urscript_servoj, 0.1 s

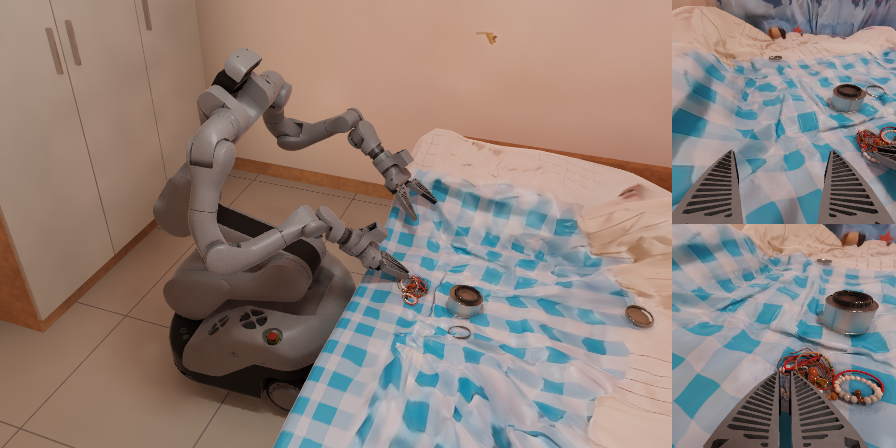R joints -51 -28 -35 -126 47 -48 -40, 513 -5 37, 74 26 -62, 33 -94 0, 12. L joints 66 32 -14 -139 -40 69 -3, 526 228 140, 75 -28 -60, -34 -94 0, 119. Base. Camera 757 -1528 1274, -24 79 -56, 95 30 0
servoj([-0.8981, -0.4853, -0.6180, -2.1905, 0.8180, -0.8445, -0.6982]) # right
rq_move(230) # right
servoj([1.1494, 0.5641, -0.2408, -2.4334, -0.6955, 1.1987, -0.0464]) # left
rq_move(2) # left
set_base([0.000, 0.000, 0.0000])

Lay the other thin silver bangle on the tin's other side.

servoj([-0.8973, -0.4853, -0.6218, -2.1832, 0.8133, -0.8377, -0.6941]) # right
rq_move(229) # right
set_base([0.000, 0.000, 0.0001])
